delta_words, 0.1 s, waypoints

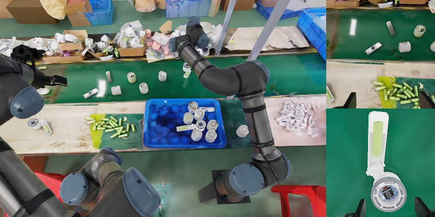R 160 900 934, 0 100 0, -96 0 28, 71. L -456 549 447, -3 88 48, 100 0 6, 87. Camera 975, -2 86 51, 100 2 0

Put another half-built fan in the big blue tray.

R down 40 cw 1 open 1 L open 1
